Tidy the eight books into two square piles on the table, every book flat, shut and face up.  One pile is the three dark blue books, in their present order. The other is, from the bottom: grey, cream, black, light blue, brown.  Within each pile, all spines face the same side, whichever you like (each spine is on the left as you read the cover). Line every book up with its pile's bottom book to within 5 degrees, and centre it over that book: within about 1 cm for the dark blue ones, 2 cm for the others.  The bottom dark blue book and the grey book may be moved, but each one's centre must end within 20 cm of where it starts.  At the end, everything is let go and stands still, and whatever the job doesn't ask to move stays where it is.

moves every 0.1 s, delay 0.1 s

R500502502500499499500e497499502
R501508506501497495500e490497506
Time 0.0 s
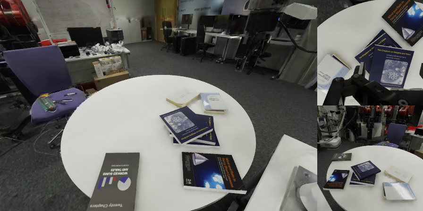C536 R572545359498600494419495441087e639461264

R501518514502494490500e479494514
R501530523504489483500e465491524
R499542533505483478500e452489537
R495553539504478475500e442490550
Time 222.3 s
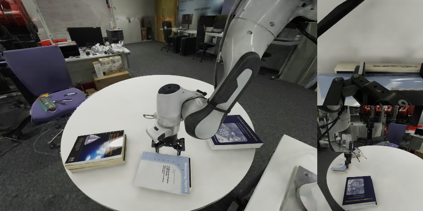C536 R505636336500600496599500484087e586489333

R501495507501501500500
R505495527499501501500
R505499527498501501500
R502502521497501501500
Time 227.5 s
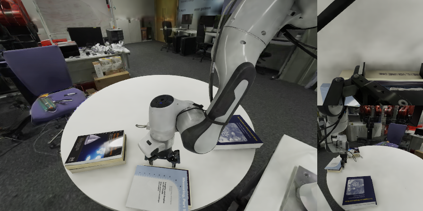C536 R498639323498600495599501488087e580492331

R499496472499495499500
R500496472499496499500
R501497472499496498500
R502497472499496498500
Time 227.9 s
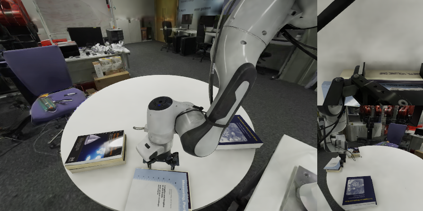C536 R497639320498600495600502491087e578492329

R502497471498496498500
R503497471498496498500
R504497471498496498500
R504498472499497498500
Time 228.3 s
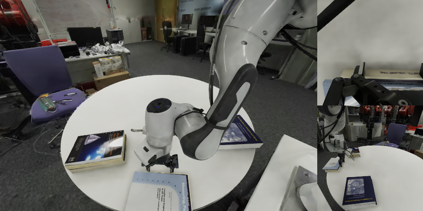C536 R496639317498600495600502493087e578492329

R505498471499497498500
R505498470499496498500
R506498470499496498500
R506498472498497498500
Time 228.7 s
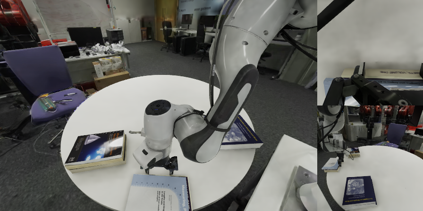C536 R495638314498600496600502496087e577492328

R507499476498498498500
R508499479498499498500
R508499480498499498500
R508499480498499498500
R508499480498499498500
R508499480498499498500
R508499480498499498500
R508499480498499498500
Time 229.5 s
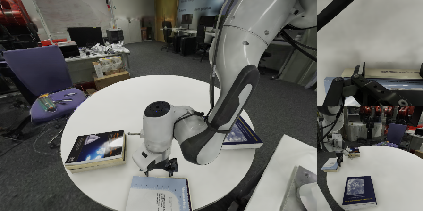C536 R495638313498600496600502497087e577492327

R508499482499499498500
R508499485
R507500489
R506500493
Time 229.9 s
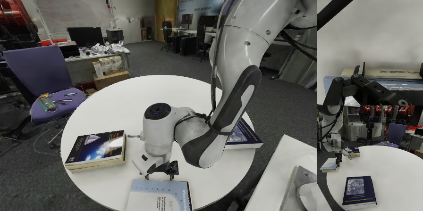C536 R495638309498600494600502497087e576491327

R505499495
R505499497
R505499497
R505499497
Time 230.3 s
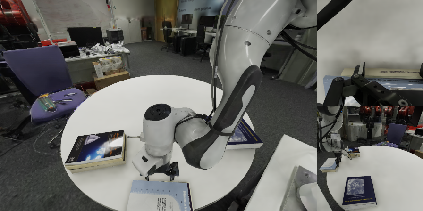C536 R495638308498600494600501498087e576491327

R504499499
R503499500
R502499502
R502499502
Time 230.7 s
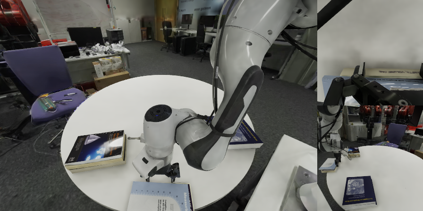C536 R496638307499600494600501498087e576491326

R502499502
R502499502
R502499502
R501499503
R500499503
R499499503
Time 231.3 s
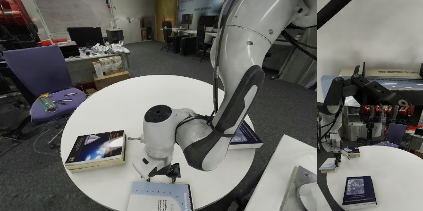C536 R497638307500600494600500498087e576491326

R498499503
R498499503
R498499503e506507514
R498499503e512514526
R497500503e517522537
R495503503e519531544
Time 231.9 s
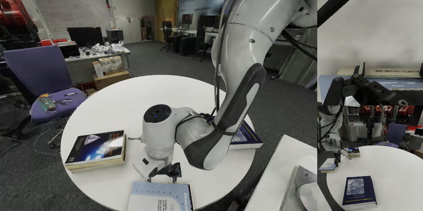C536 R498637307501600496600499499087e578492328

R494506503498502502500e519537546
R492506503497502502500e519541545
R490504502e519542542
R491502501e518542537
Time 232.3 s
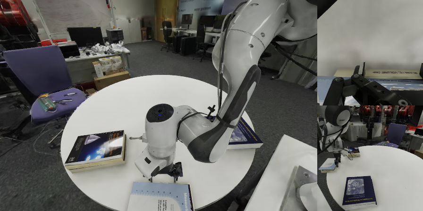C536 R498638308501600494600499498087e584499340

R493500500e518541532
R497499499e519540529
R499498499e519539526
R501498499e520540524
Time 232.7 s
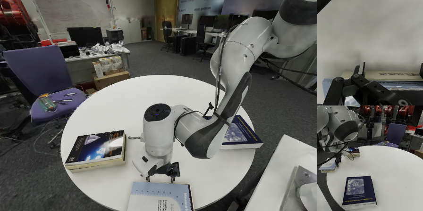C536 R496638308500600493600500497087e590511350

R502499500e520541521
R502499500e520544519
Re519546517
Re518548515
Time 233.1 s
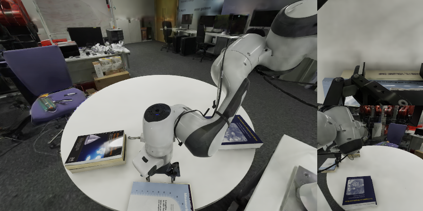C536 R496638308500600494600500497087e594521355

Re516546511
hold
hold
hold
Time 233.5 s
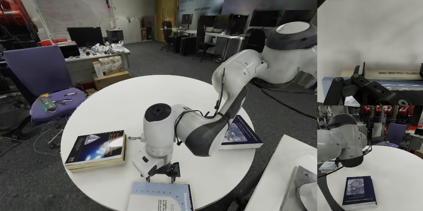C536 R496638308499600493600500497087e600534359

R501499503
R501498503503499499500
R501498503
R501499502
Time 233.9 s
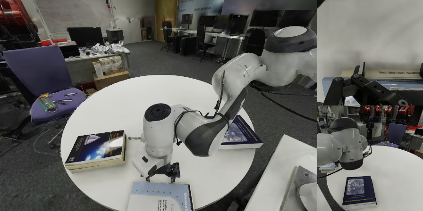C536 R496638307500600492600500497087e600537360

hold
hold
R501500502
R501500502
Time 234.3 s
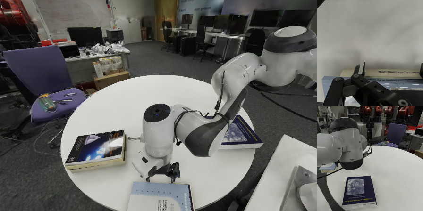C536 R496638307500600493600500498087e600537359

R501500503
R501500503
R501501502
hold
R502502500
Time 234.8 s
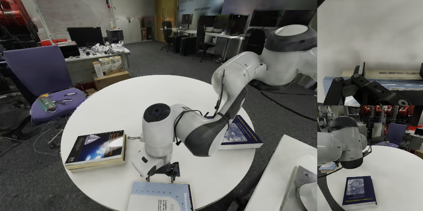C536 R496637308500600494600500498087e600536359

R502502499
R501501499
hold
hold
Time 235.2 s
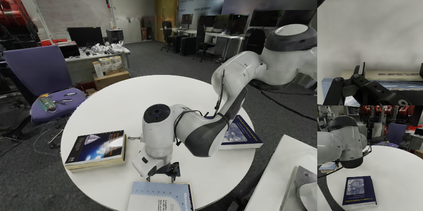C536 R497638308500600495600499498087e600536359

hold
R500494508
R500488517
R500466512499504504500
R499445503499507507500e524469503
R500443486500515514500e530467504
R502450474502522520500
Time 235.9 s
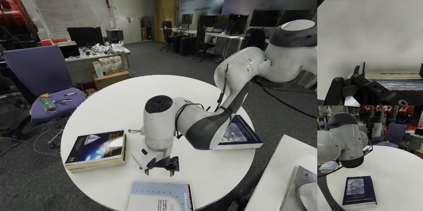C536 R495630311495600496600504492087e603532360

R505464467505526524500
R505473465507528527500
R503477465508529527500
R500476466509530527500
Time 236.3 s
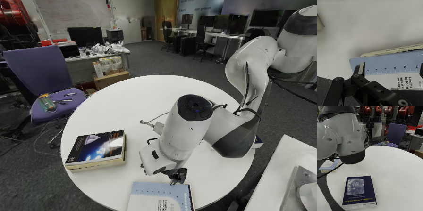C536 R494621303476597504593524471087e608525360

R497476468512530527500
R495476471515531526500
R492474470518532525500
R489473470520532525500
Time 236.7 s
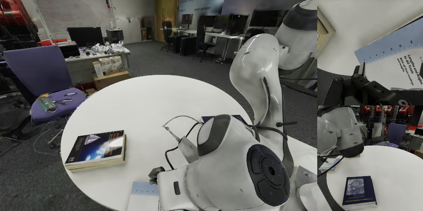C536 R496618292458588524572548450087e602521358

R487472470522531525500
R486472469524531524500
R485475470525531521500
R488483470525532517500
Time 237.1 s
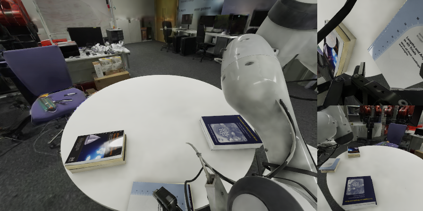C536 R496612280453566559538575446087e572518339

R491490470525533513500
R494496470525534510500
R498511473524534506500
R503526477522534503500
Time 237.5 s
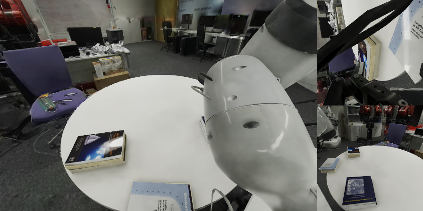C536 R492605270463538585508592462087e550522310

R507543490515527499500
R511554502509520496500
R514558513504514494500
R514556518502511494500e498534491
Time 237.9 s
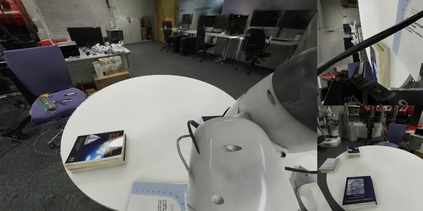C536 R490612264478523595495597476087e543534288

R513542514501508494500e499524495
R511530507500505494500
R511520501499504494500
R511516499499504494500
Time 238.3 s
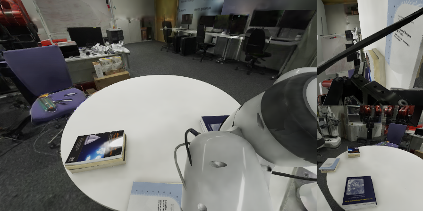C536 R491620268483521596494597478087e543539287

R512515499499504494500
R512516500499504494500
R510514500499503495500
R507512501500502496500
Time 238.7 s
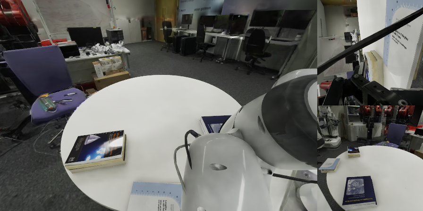C536 R492622268486522597496597478087e543540286

R504507501
R501503501
hold
R499496500
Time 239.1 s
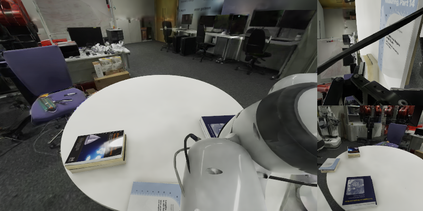C536 R494625268488523597498597477087e543542286

R499496500
R499496500
R499496500
R499496500
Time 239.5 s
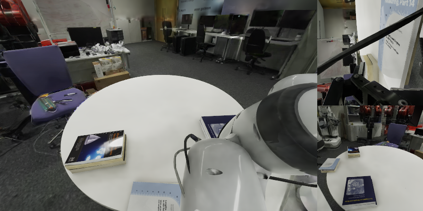C536 R494625268488523597499597477087e543542286

R499496500
R499496500
R499496500
R498498508
R497500516
R497503522
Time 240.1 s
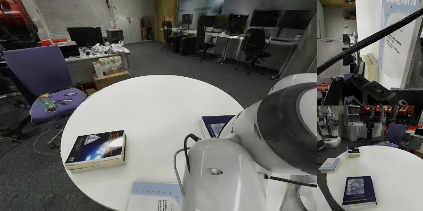C536 R493625268488522597499597477087e543542286

R497505526
R497506524e501487515
R497506521499497501500e501485514
R497503514498497501500
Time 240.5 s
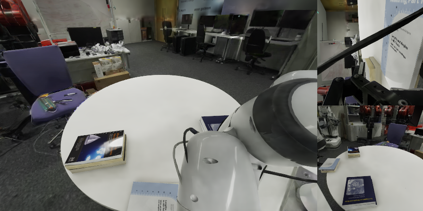C536 R493625273490521597499598479087e543542288

R499500508498497501500
R501498504497497500500
R502498502497497500500
R502500498497498500481
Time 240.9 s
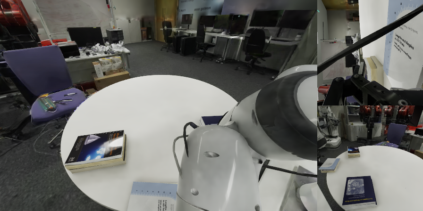C536 R492624276489520597498598480087e543539289

R503501495497498500481
R502501495498498500464
R502500495498499500474
R502500497498499501464
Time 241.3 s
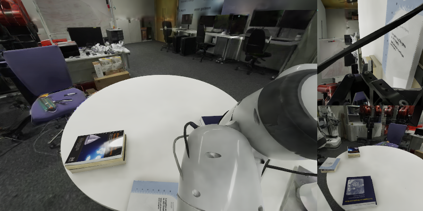C536 R492624275488521597499598479060e543538289

R502501499498499501474e500491498
R501501501498500501460e500491499
R501502502498500501464
R500495503499499502474
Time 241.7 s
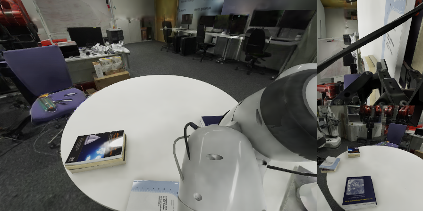C536 R493624274488522597500598478021e543538289

R500490503499499502484
R500473511498499502489
R501456520498499502489
R502442528497499502489
